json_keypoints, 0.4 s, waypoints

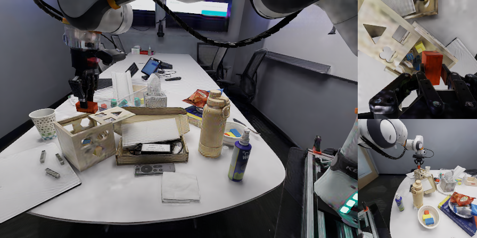R 741 279 218, 7 11 -99, -55 83 6, 30. Camera 195 554 443, 50 -74 -45, -82 -57 5
{"arm": {"points": [733.1, 266.1, 337.2, 755.0, 258.5, 216.8, 727.3, 300.3, 219.6]}}

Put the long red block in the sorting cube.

{"arm": {"points": [746.4, 275.4, 321.0, 760.4, 279.4, 201.5, 749.8, 296.4, 202.5]}}
